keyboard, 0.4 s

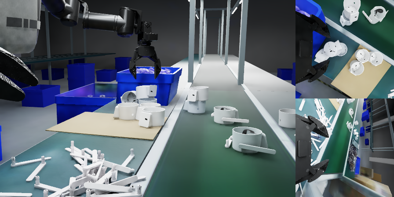R -146 64 389, 81 57 18, 19 4 -98, 92. L -10 176 1438, 3 99 -15, -95 -2 -31, 92. Camera 319, 0 18 98, 100 0 0

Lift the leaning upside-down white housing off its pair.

L> r1 w5 i1
